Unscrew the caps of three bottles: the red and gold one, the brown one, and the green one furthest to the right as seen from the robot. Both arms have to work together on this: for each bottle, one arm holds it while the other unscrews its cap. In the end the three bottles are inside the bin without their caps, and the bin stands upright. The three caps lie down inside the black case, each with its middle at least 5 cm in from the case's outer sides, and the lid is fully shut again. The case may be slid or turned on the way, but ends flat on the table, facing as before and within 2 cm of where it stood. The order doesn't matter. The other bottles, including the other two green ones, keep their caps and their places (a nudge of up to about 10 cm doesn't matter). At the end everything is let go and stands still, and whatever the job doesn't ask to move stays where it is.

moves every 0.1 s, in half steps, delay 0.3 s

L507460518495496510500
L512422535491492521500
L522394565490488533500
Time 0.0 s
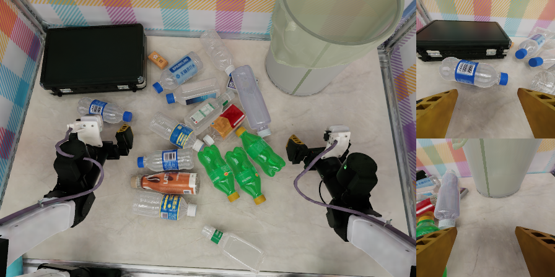C573 R568669308484544589599511512093 L430672315505545589600493498093

L525384583490484541500
L518436575481480545500
L512488565471478546500
L503528550466480544500
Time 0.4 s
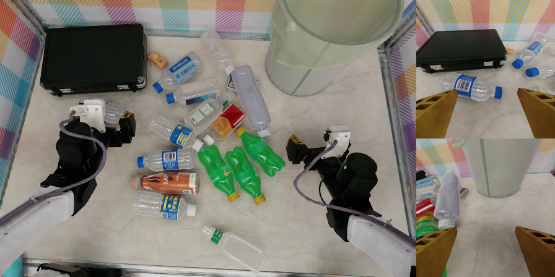C573 R568669308484544589599511512093 L436656326499545589600502500093

L503532550468480542500
L507516558476482541500
L514502563482484539500
L518502565484484539500
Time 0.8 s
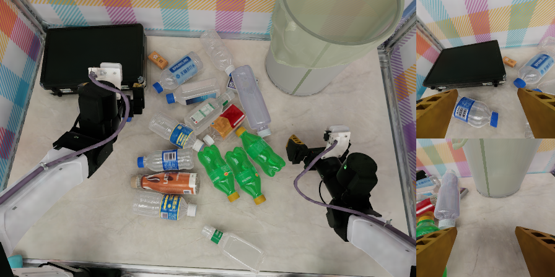C573 R568669308484544589599511512093 L440655338484553583598520507093

L516506565482484541500
L513506561482484539500
L507524546482486535500
L498540530482488533500
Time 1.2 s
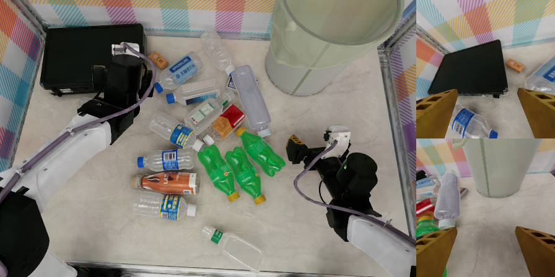C573 R568669308484544589599511512093 L445654352471554579593534511093

L489554511485490527500
L486558501487494521500
L486554495493496514500
L486552495497496510500
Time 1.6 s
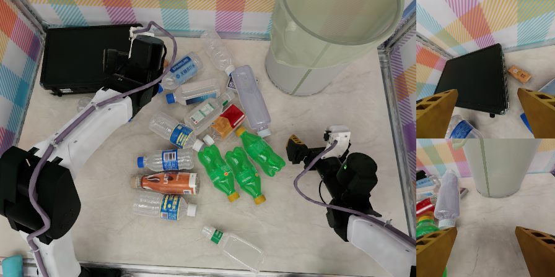C573 R568669308484544589599511512093 L446659360461554574588546513093

L466544498499498510500
L448530505500498508500
L438512498502502506500
L429498490504504504500
